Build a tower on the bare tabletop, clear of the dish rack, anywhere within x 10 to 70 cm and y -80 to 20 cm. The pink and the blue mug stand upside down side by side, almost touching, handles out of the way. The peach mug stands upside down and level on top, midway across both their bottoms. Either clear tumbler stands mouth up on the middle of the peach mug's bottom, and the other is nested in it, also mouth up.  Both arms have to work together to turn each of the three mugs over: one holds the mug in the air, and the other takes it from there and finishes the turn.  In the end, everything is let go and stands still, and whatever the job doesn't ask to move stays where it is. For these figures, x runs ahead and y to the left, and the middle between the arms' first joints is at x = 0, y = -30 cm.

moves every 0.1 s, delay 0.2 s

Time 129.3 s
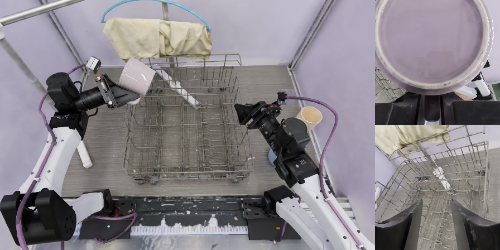C561 R546645350465508593587541529044 L456634353585505552531415457016

R530540480477499482500 L462536493504492512490
R531538480478499483500 L463538492504493513490
R531537480478499483500 L464538491503494513490
R530538480477498484500 L466539491502495513490
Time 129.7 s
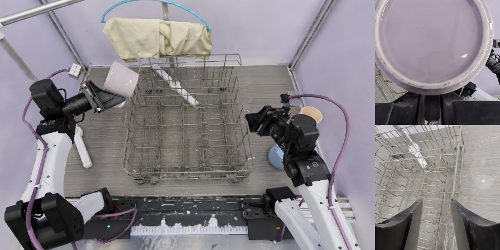C561 R556654346472528592593531519044 L444639354577509563547424454016

R529538480477497485500 L469540490502495513490
R530538480477497485500 L471542490501496513490
R529537480477496486500 L472545491500497514490
R528536480478495487500 L472548491499497514490
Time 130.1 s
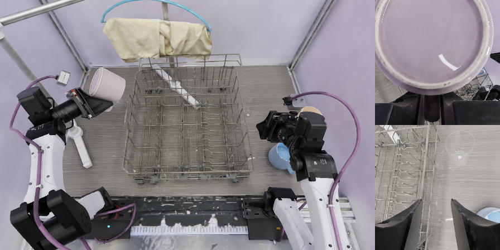C561 R568664340482553583598518510044 L430647354566516573565439455016

R528535481478495487500 L473552492497497515490
R527535481479494488500 L474556493495499515490
R527534481479494488500 L476559492494500515490
R529533481480495487500 L479560491493502516490
